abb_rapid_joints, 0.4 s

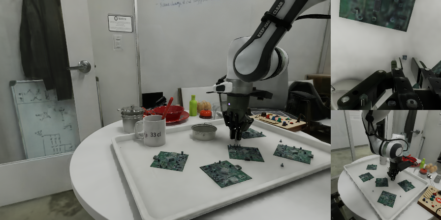R joints -22 38 16 -116 -20 151 -77, 585 -52 25, 0 0 -100, -100 8 0, 18. Camera 129 497 305, 84 -47 -25, -49 -87 -2
MoveAbsJ [-21.9,38.1,15.7,-115.9,-19.6,150.8,-76.9], vmax, fine, tool0;
g_MoveTo 17.5;

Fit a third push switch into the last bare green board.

MoveAbsJ [-21.8,38.4,15.7,-115.5,-19.6,150.7,-77.0], vmax, fine, tool0;
g_MoveTo 0.0;
